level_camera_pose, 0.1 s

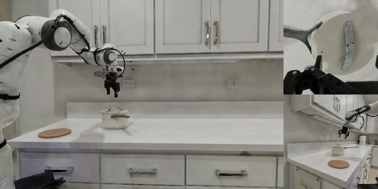R -207 63 1097, -2 98 21, -70 -17 70, 87. Camera 295, 0 5 100, 100 1 0
R448516524498598521430483570087

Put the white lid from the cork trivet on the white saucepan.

R448517521498598521429484568087
